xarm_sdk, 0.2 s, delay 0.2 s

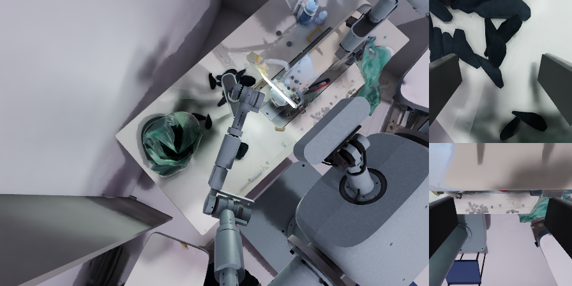R 313 -418 313, 0 -1 -100, -2 -100 1, 88. L 489 -73 64, 15 -15 -98, -89 41 -20, 78. Camera 257 237 1312, 12 -12 -99, -69 -73 0
right.set_servo_cartesian([313.0, -418.4, 312.5, 179.4, 0.1, -1.1])
right.set_gripper_position(847)
left.set_servo_cartesian([489.5, -73.1, 64.2, -168.3, -3.8, -115.8])
left.set_gripper_position(750)

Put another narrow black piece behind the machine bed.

right.set_servo_cartesian([313.0, -418.4, 312.5, 179.4, 0.0, -1.1])
left.set_servo_cartesian([492.7, -67.5, 69.1, -168.9, -2.9, -116.3])
left.set_gripper_position(775)
